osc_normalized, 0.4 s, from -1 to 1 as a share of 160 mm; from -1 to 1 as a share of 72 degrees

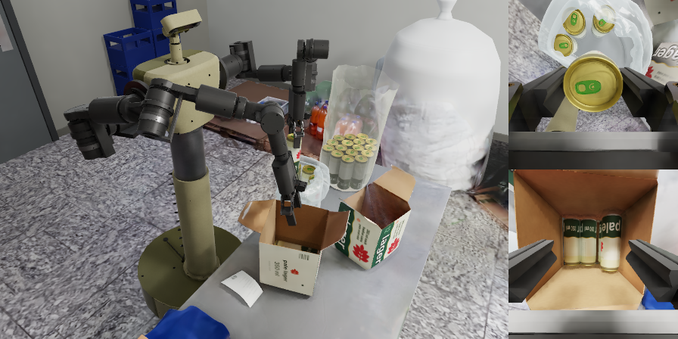R 582 -142 254, 28 3 -96, 30 -95 6, 76. L 408 158 316, 3 -4 -100, 69 -72 5, 54. Camera 935 -886 982, -46 68 -56, 83 56 0

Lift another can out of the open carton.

[0.014, -0.009, -0.155, -0.039, -0.015, -0.001, -0.99, 0.000, 0.000, 0.000, 0.000, 0.000, 0.000, -0.05]
